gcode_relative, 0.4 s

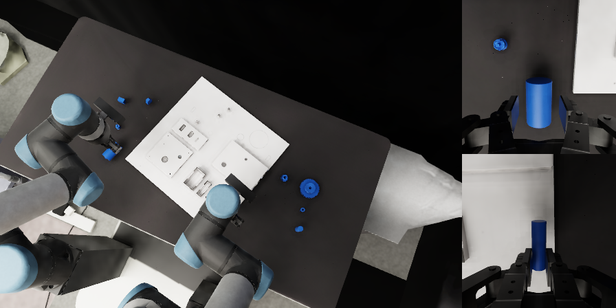R 346 -181 59, 0 0 -100, -33 -95 0, 13. L 400 231 71, -1 0 -100, -29 -96 0, 41. Camera 269 -231 1130, 22 9 -97, 39 -92 0

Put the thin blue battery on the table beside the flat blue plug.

T1 G91 G1 X0.0 Y0.0 Z0.0 A0.0 B0.0 C0.0 S0.0
T2 G91 G1 X9.9 Y-33.3 Z-2.7 A-7.6 B-0.3 C3.7 S40.7
